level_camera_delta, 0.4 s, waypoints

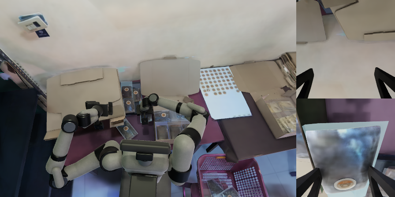R -8 1152 573, 12 98 14, -99 12 -6, 65. L -237 848 479, 8 61 79, -100 4 7, 89. Camera 1263, 1 86 52, 100 -1 0

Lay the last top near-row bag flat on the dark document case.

R449553550500497503497 L500500500500500500501
